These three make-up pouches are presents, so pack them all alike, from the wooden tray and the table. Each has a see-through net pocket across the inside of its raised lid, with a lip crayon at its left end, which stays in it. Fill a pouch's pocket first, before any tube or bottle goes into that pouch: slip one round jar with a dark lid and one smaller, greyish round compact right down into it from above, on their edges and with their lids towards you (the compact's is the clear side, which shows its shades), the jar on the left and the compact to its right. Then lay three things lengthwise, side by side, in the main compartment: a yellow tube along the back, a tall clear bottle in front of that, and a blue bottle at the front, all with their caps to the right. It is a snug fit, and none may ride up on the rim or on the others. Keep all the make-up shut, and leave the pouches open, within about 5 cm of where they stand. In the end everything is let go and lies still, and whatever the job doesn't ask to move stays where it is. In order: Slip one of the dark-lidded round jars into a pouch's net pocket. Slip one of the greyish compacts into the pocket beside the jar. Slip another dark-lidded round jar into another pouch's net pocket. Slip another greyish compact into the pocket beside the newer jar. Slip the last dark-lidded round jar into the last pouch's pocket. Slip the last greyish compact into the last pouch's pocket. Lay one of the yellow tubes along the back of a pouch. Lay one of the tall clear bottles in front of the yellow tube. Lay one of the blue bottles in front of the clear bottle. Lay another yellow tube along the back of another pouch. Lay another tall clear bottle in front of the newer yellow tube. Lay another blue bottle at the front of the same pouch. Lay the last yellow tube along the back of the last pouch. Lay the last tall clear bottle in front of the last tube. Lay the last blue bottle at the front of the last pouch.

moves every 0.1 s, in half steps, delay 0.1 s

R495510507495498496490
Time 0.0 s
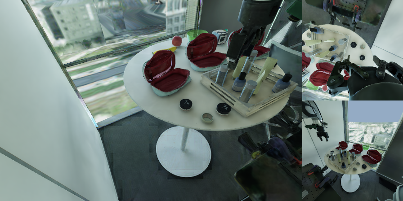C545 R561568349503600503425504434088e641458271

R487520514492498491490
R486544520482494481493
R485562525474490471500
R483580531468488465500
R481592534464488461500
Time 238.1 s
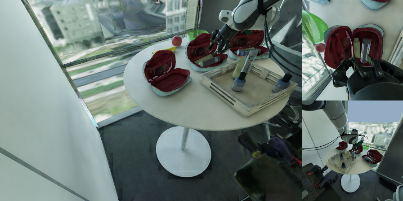C545 R581609452476592530535537414049e640491343

R509476384504514447500
R513482384505516449500
R519486385505516449500
R522488386505516449500
R520488387503516450500
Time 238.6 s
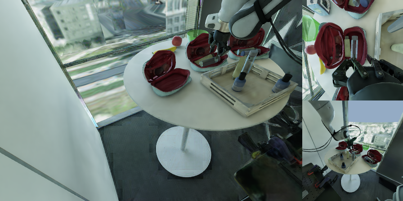C545 R580606435512593534540527412050e620480329

R516488389504514451500
R516490391504514451500
R516492391502514452500
R514494392502514452500
R513496395502512452500
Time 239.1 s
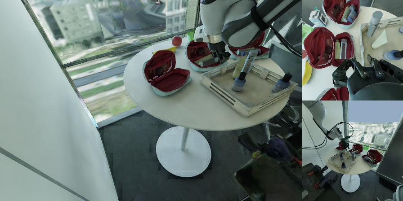C545 R581604418545582534538517409050e609478320

R509498400503512450500
R506504402503512450500
R501510407501512451500
R497514411500512449500
R498518441500508463500
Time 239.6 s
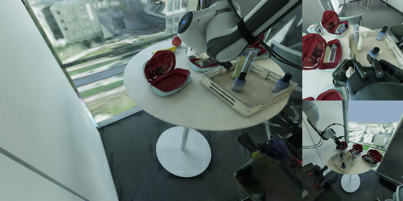C545 R582601400572562532534509406049e599480314

R500518444499508466500
R507514448498510469500
R509510448496510470500
R509510451496510472500
R511512455496508477500
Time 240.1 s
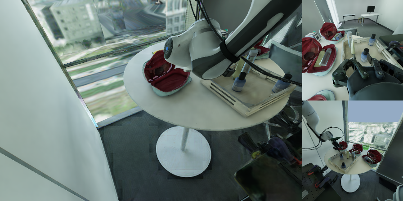C545 R582600392584544531532505405049e591487313

R513514458495508480500
R512514461493508483500
R513518467493508488500
R515522470493508492500
R516526472493506495500
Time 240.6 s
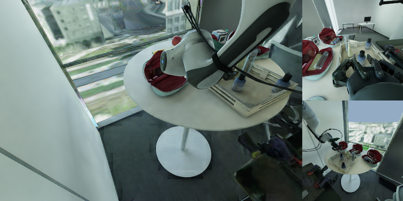C545 R584599388589534529530503405049e587490313

R516528472492506498500
R514524473492506498500
R511520475492506498500
R509518476491506501500
R508518477491504501500
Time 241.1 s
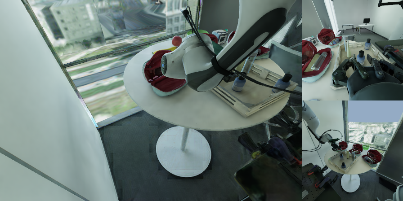C545 R585601388590533529530503405049e586491313

R508518477491504501500
R508518477491504501500
R508518477491504501500
R506514483493504500500
R505508488494502501500
R503502494
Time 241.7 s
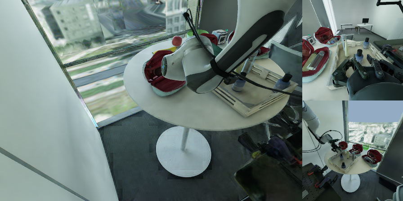C545 R586603385591533526527501404049e586492314

R503498498
R503496501
R503496501
R502496499
R500496500
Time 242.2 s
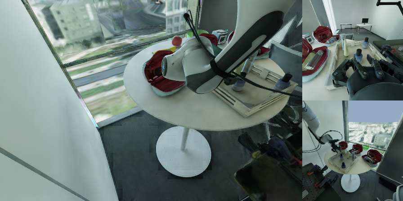C545 R586603385591534525527500404049e586492314

R500496500
R500496500
hold
hold
hold
